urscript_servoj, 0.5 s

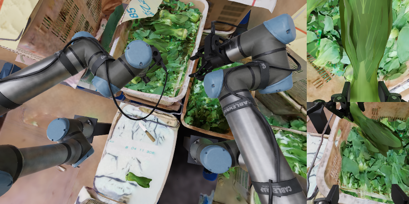R joints -69 -75 -118 -66 125 -70, 377 -217 961, -5 62 -79, 100 7 -1, 76. L joints -130 -92 -103 -75 107 5, 345 22 901, 19 19 -96, -69 -68 -27, 43. Camera 102 -144 1543, 16 11 -98, 17 -98 -9
servoj([-1.2020, -1.3040, -2.0664, -1.1466, 2.1846, -1.2171]) # right
rq_move(33) # right
servoj([-2.2659, -1.6114, -1.7937, -1.3049, 1.8627, 0.0904]) # left
rq_move(129) # left

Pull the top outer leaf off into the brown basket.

servoj([-1.0381, -1.3058, -2.1216, -0.9584, 2.1639, -1.0113]) # right
servoj([-2.1763, -1.4515, -1.9812, -1.0609, 1.7748, 0.9042]) # left
rq_move(245) # left
